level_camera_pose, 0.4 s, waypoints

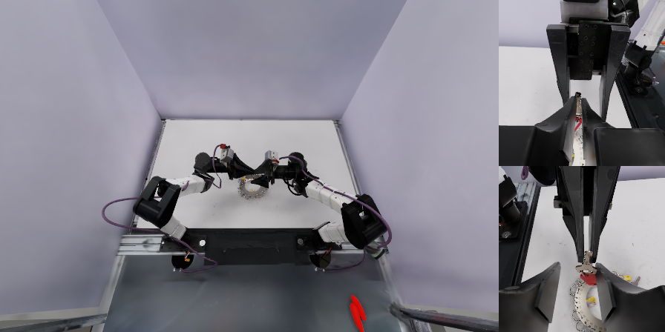R 18 749 403, -99 11 6, 7 4 100, 45. L 6 719 416, 99 -10 -5, -6 -8 -100, 9. Camera 956, 0 85 52, 100 0 0
R505687351401511506507504600045 L501680354599490495494492400009

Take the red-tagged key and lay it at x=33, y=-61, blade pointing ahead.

R503686352401509508508504600046 L502680354599490495494492400000
